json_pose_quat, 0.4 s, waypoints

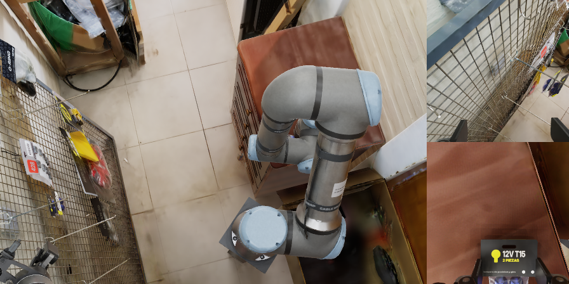R 45 -590 24, 0 0 -100, -47 88 0, 58. L 374 143 613, 48 -2 -88, -2 -100 1, 87. Camera 42 -67 1764, 14 -20 -97, -83 -56 0
{"right": {"position": [0.045, -0.590, 0.024], "rotation": [0.001, -0.245, 0.970, -0.002], "gripper": 0.058}, "left": {"position": [0.374, 0.143, 0.613], "rotation": [0.009, 0.969, -0.008, 0.249], "gripper": 0.087}}

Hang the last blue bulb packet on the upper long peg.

{"right": {"position": [0.147, -0.588, 0.085], "rotation": [0.017, -0.434, 0.900, -0.032], "gripper": 0.057}}
